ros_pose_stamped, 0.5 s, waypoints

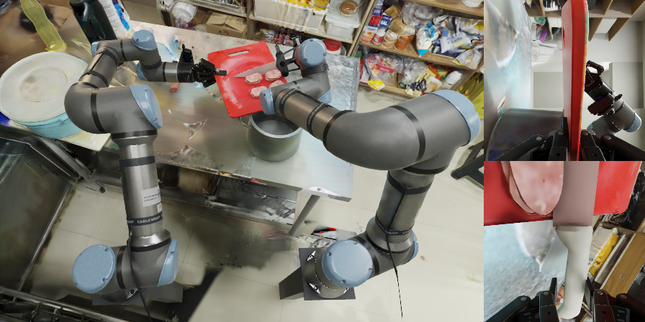R 752 -286 209, 69 -8 -72, 70 33 64, 37. L 698 4 182, -8 -100 3, 0 3 100, 9. Camera -116 -42 1022, 46 -2 -89, -2 -100 1
right_pose: {position: {x: 0.7518, y: -0.2862, z: 0.2094}, orientation: {x: 0.547, y: 0.748, z: 0.186, w: 0.328}}
right_gripper: {position: 0.0367}
left_pose: {position: {x: 0.6981, y: 0.0038, z: 0.1819}, orientation: {x: 0.697, y: -0.029, z: -0.030, w: 0.716}}
left_gripper: {position: 0.0093}

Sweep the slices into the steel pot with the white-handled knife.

right_pose: {position: {x: 0.7144, y: -0.2980, z: 0.2111}, orientation: {x: 0.545, y: 0.750, z: 0.188, w: 0.324}}
right_gripper: {position: 0.0001}
left_pose: {position: {x: 0.6982, y: 0.0039, z: 0.1821}, orientation: {x: 0.697, y: -0.025, z: -0.028, w: 0.716}}
left_gripper: {position: 0.0002}
